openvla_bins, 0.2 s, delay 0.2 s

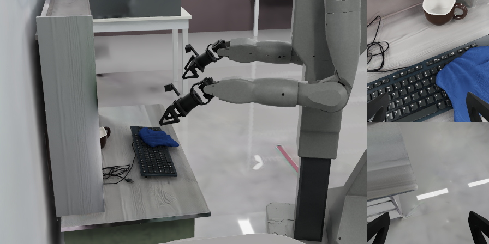R 11 -237 2515, -77 48 41, 14 -50 85, 89. L -70 -9 1991, -78 55 28, 20 -21 96, 89. Base. Camera 879, 0 -93 -37

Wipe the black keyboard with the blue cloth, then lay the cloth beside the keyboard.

128 128 128 128 128 128 253 128 128 128 128 128 128 253 128 128 128
